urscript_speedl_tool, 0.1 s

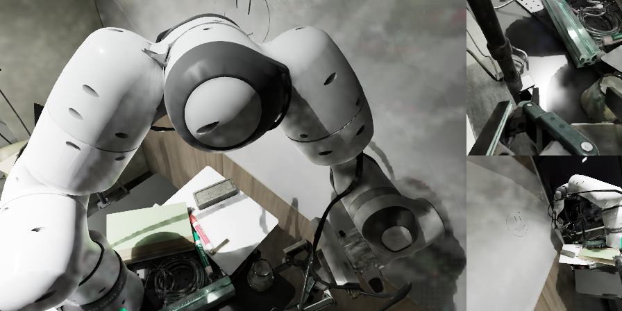R 110 667 257, -78 61 -16, -20 0 98, 79. Camera 757, 0 70 72, 100 0 0

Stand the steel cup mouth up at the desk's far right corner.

speedl(in_tool([-0.019, 0.037, -0.023, -0.57, -0.02, 0.44]), a=5)
rq_move(26)
